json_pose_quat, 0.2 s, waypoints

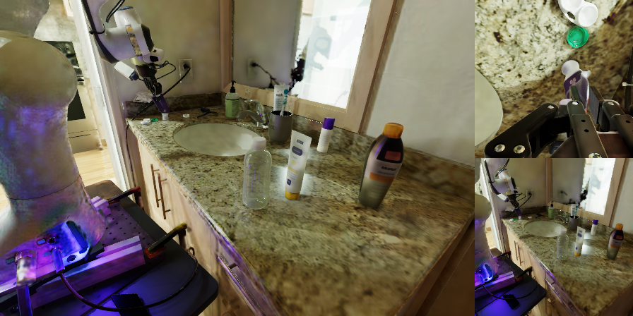R 490 460 114, 31 18 -94, 5 98 20, 16. Camera -17 -506 327, 66 61 -45, 68 -73 2
{"arm": {"position": [0.490, 0.460, 0.114], "rotation": [0.152, 0.039, 0.983, 0.097], "gripper": 0.016}}

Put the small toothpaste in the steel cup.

{"arm": {"position": [0.491, 0.459, 0.115], "rotation": [0.152, 0.041, 0.983, 0.096], "gripper": 0.000}}
